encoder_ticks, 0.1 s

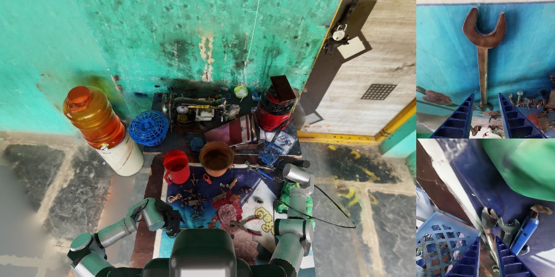R joints -50 -38 -2 -39 -49 60 2, 561 -394 27, 45 8 -89, -83 41 -38, 24. L joints -34 53 -46 -119 64 74 -57, 263 95 34, -3 -31 -95, 100 -6 -1, 39. Camera 33 -45 1310, 50 1 -87, -1 -100 -1
1480,1619,2027,1609,1489,2735,2076,24,1661,2654,1525,694,2782,2892,1401,39

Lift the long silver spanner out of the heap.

1459,1624,2027,1657,1485,2718,2053,24,1636,2644,1532,689,2789,2912,1383,40
